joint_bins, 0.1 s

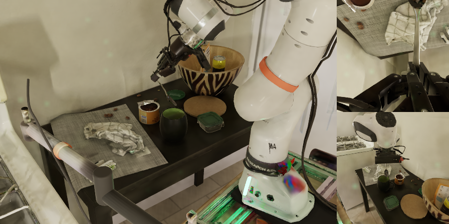R joints -14 -18 1 -153 66 139 -115, 467 0 254, 44 51 -74, -78 63 -3, 11. Camera -427 846 871, 60 -61 -53, -72 -70 0

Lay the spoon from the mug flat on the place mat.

128 128 128 128 129 128 128 0
